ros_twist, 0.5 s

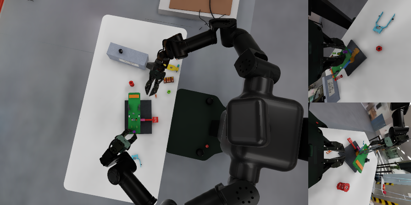R 428 -108 76, 19 86 -48, 88 -36 -30, 15. L 468 143 120, -25 -44 -86, 87 -50 0, 21. Camera 368 57 1193, 2 -11 -99, -98 -22 1

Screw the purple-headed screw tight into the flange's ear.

right_twist: {linear: {x: 0.000, y: 0.000, z: 0.000}, angular: {x: 0.00, y: 0.00, z: 0.00}}
right_gripper: {position: 0.015}
left_twist: {linear: {x: -0.003, y: -0.002, z: 0.001}, angular: {x: 0.00, y: 0.00, z: 0.42}}
left_gripper: {position: 0.022}
